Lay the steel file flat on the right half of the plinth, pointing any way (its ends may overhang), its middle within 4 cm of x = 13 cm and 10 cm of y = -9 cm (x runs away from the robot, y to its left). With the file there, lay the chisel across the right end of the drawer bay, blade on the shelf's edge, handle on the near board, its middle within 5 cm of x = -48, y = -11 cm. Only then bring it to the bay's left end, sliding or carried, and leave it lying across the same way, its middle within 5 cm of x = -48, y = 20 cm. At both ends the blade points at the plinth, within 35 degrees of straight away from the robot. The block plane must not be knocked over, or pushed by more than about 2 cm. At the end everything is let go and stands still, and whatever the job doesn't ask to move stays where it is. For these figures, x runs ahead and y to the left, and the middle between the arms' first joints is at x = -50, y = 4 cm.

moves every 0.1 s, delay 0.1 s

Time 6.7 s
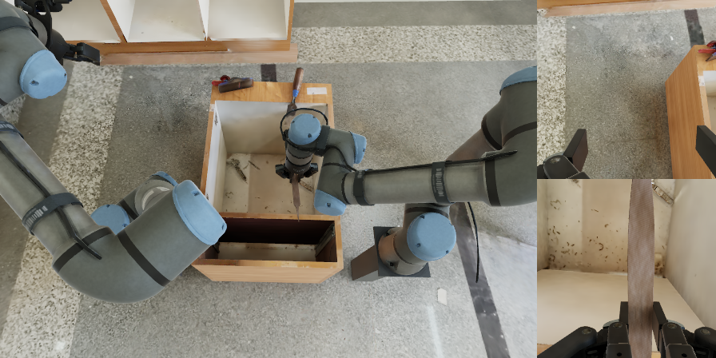C567 R526747364500600500600500504021 L381662402502588547600498498088

R517501569
R517501569
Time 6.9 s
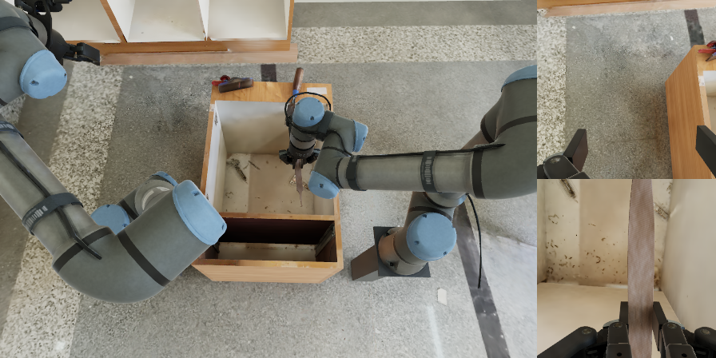C567 R529747377500600500600500504021 L381662402502588547600498498088

R517501568
R517502569
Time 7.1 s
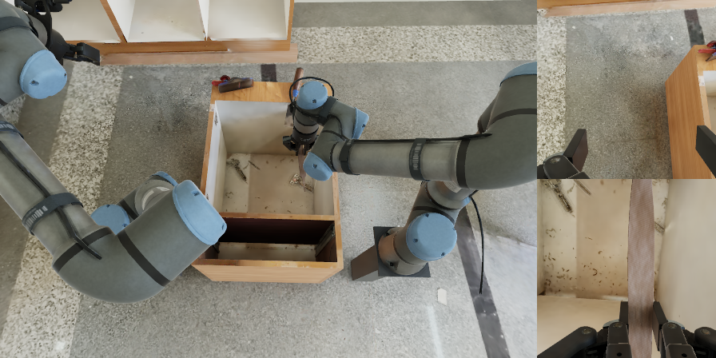C567 R532747390500600500600500504021 L381662402502588547600498498088

R517502569
R517501569
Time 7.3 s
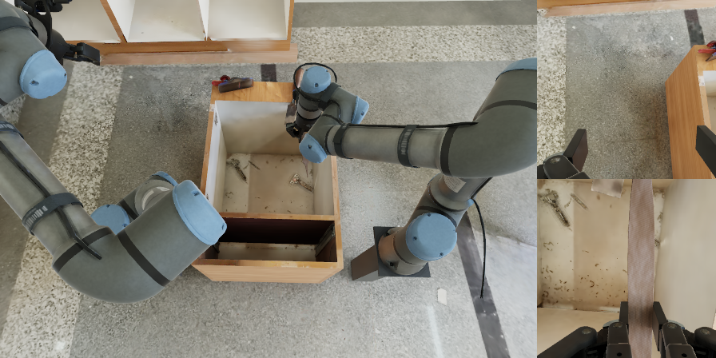C567 R535747402500600500600500504021 L381662402502588547600498498088

R517501568
R517501568
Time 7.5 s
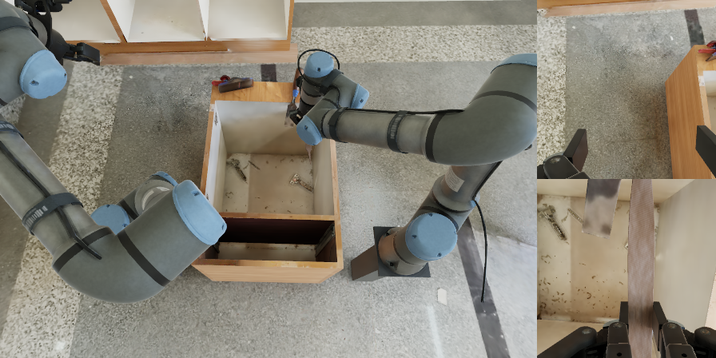C567 R538747415500600500600500504021 L381662402502588547600498498088

R517502568
R517502569
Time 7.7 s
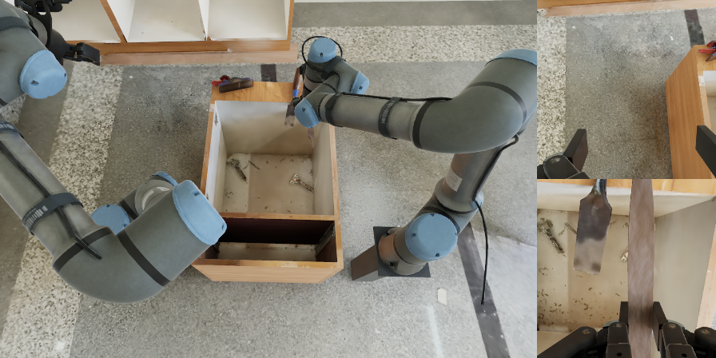C567 R541746428500600500600500504021 L381662402502588547600498498088

R517503569
R517504568
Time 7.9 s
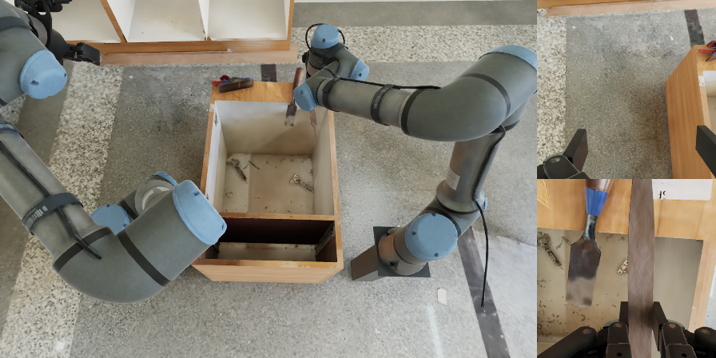C567 R545747440500600500600500504021 L381662402502588547600498498088

R516513564
R515523560
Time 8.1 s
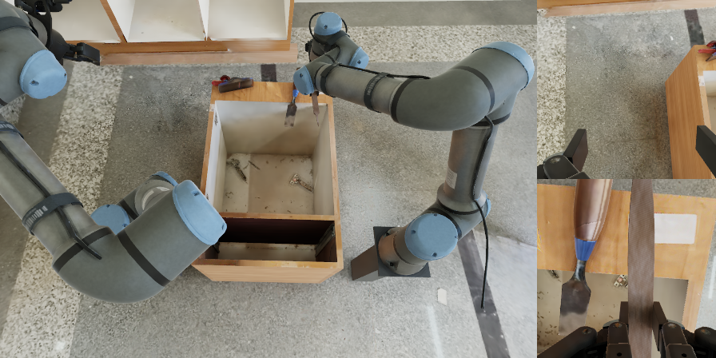C567 R547747450500600500600500504021 L381662402502588547600498498088

R511535540
R506539522
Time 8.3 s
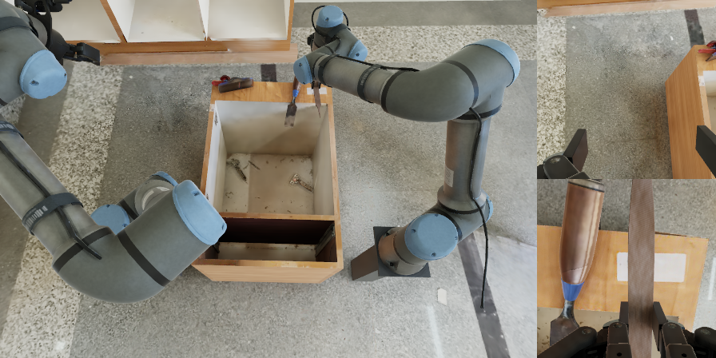C567 R550753462500600500600500504021 L381662402502588547600498498088

R502532506
R502524502
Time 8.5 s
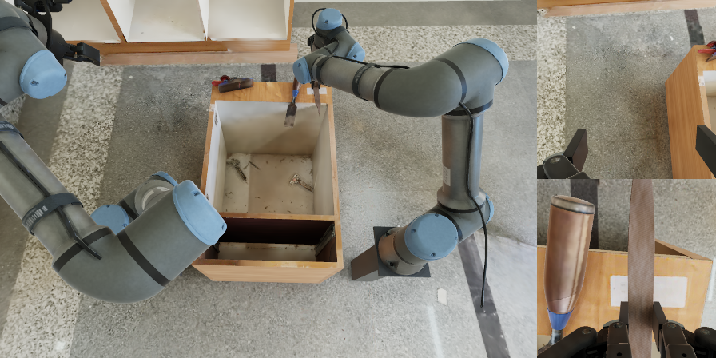C567 R550760464500600500600500504021 L381662402502588547600498498088

R502512499
R502507499
